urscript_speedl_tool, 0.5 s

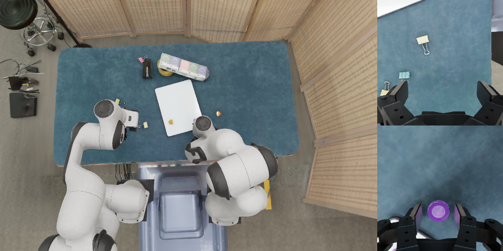R 64 1405 221, 0 100 0, -60 0 -80, 42. L -294 1188 229, 0 100 0, -5 0 -100, 85. Camera 1427, 0 98 19, 100 0 0

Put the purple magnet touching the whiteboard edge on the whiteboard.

speedl(in_tool([-0.002, 0.000, -0.001, 0.00, -0.01, 0.00]), a=5) # right
rq_move(255) # right
speedl(in_tool([0.000, 0.000, 0.000, 0.00, 0.00, 0.00]), a=5) # left
rq_move(0) # left
